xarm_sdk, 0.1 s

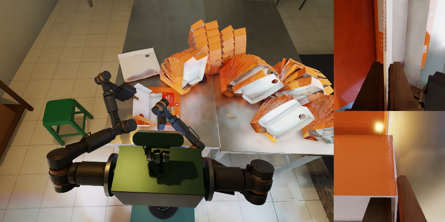R 412 38 50, -1 14 -99, -100 -9 0, 2. L 551 198 149, 6 -67 -74, 7 -74 67, 2. Camera -153 -34 1195, 51 2 -86, 4 -100 0
right.set_servo_cartesian([411.7, 37.8, 49.6, -179.8, 8.1, -84.9])
right.set_gripper_position(20)
left.set_servo_cartesian([550.6, 198.1, 148.6, 137.7, -0.2, 5.2])
left.set_gripper_position(18)

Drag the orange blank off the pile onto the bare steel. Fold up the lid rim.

right.set_servo_cartesian([411.6, 37.9, 49.6, -179.8, 8.1, -84.9])
right.set_gripper_position(0)
left.set_servo_cartesian([550.1, 196.7, 145.1, 146.8, -0.2, 5.2])
left.set_gripper_position(0)
